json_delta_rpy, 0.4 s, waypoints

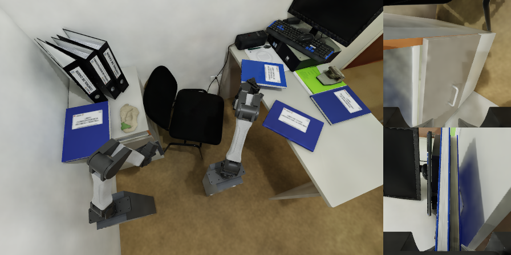R 503 -679 52, 42 -90 -9, -11 5 -99, 29. L 293 151 -114, 61 12 -79, -77 -16 -62, 36. Camera -92 -87 906, 41 -12 -91, -29 -96 0

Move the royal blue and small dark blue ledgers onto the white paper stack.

{"right": {"position": {"x": -7.7, "y": -0.3, "z": -49.0}, "rotation": {"roll": -1.0, "pitch": -0.8, "yaw": -0.1}, "grip": 0.00}, "left": {"position": {"x": 0.0, "y": 0.1, "z": -0.3}, "rotation": {"roll": 0.1, "pitch": 0.0, "yaw": -0.1}}}
